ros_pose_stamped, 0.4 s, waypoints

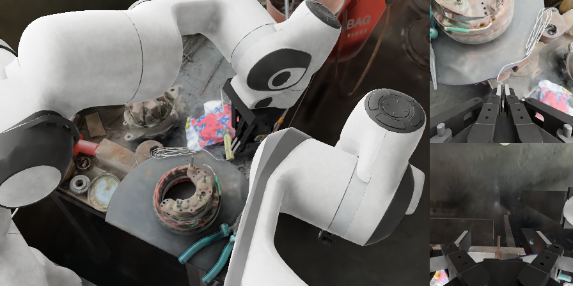R 328 -231 306, -1 -1 -100, -100 -3 1, 85. L 411 -14 240, -35 23 -91, 54 84 0, 2. Camera -29 -182 1102, 43 22 -88, 45 -89 0
right_pose: {position: {x: 0.3279, y: -0.2312, z: 0.3063}, orientation: {x: 0.717, y: -0.697, z: -0.001, w: 0.005}}
right_gripper: {position: 0.0850}
left_pose: {position: {x: 0.4107, y: -0.0138, z: 0.2395}, orientation: {x: -0.275, y: -0.937, z: -0.062, w: 0.207}}
left_gripper: {position: 0.0025}

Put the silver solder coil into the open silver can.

right_pose: {position: {x: 0.3166, y: -0.2201, z: 0.3063}, orientation: {x: 0.659, y: -0.752, z: -0.001, w: 0.005}}
right_gripper: {position: 0.0782}
left_pose: {position: {x: 0.4241, y: -0.0071, z: 0.2595}, orientation: {x: -0.280, y: -0.935, z: -0.061, w: 0.209}}
left_gripper: {position: 0.0002}
